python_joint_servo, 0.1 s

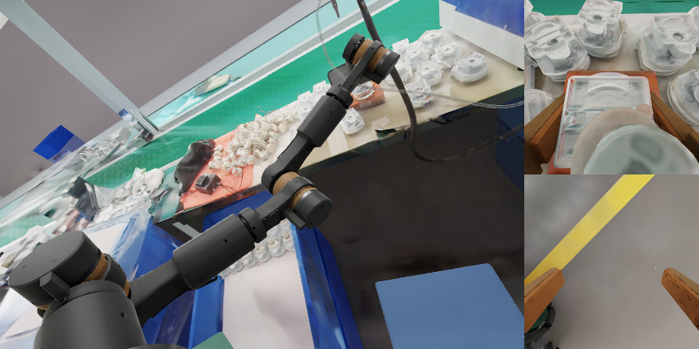R joints 116 -88 73 77 -10 -51 -159, 358 -433 -393, 24 -3 -97, 0 -100 4, 72. L joints -21 97 -76 -33 25 78 -55, 904 501 66, 52 47 -71, 67 -75 0, 45. Base. Head 53 59. Camera 332 36 511, 24 76 -61, 61 -60 -51
right.servo_j([2.032, -1.534, 1.280, 1.351, -0.174, -0.890, -2.768])
right.gripper.move(0.072)
left.servo_j([-0.369, 1.698, -1.323, -0.582, 0.440, 1.360, -0.966])
left.gripper.move(0.045)
base.move(0.000, 0.000, 0.000)
head.move(0.920, 1.022)

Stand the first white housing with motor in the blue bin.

left.servo_j([-0.384, 1.697, -1.324, -0.583, 0.440, 1.372, -0.957])
left.gripper.move(0.039)
